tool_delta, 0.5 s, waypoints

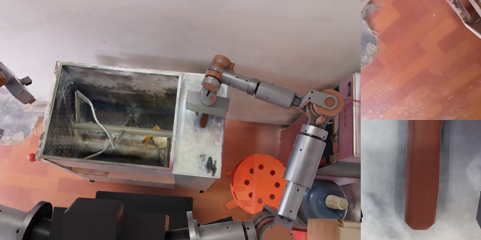R 93 1210 386, 1 100 1, 98 -1 -22, 52. L -603 1235 472, 0 100 0, 68 0 -73, 72. Camera 1265, 0 96 28, 100 0 0

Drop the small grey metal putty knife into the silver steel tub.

R503499532500499505499 L500500500500500500500
